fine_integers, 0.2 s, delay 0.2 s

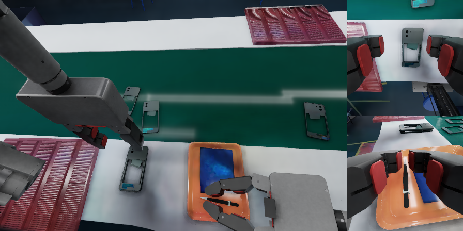R 276 60 39, 10 89 -45, 99 -11 -1, 30. L 413 353 123, -2 0 -100, -5 -100 1, 106. Camera 250 113 615, 48 13 -87, 9 -99 -10
27623,6042,3912,-16492,-14635,-10019,2955,41326,35294,12255,31352,-813,-298,10600

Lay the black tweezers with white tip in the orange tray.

27677,6078,4123,-16494,-14634,-10038,2400,41122,35455,12531,31427,-862,1,10600
